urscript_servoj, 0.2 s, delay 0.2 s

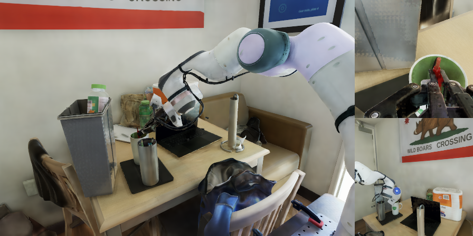R joints -4 48 14 -84 69 145 67, 798 206 177, 42 71 -57, 86 -51 -1, 9. Camera -58 507 586, 80 -48 -36, -52 -85 -3
servoj([-0.0648, 0.8339, 0.2517, -1.4607, 1.2066, 2.5273, 1.1752])
rq_move(228)

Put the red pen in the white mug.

servoj([-0.0732, 0.8529, 0.2741, -1.4534, 1.2523, 2.5723, 1.1358])
rq_move(186)
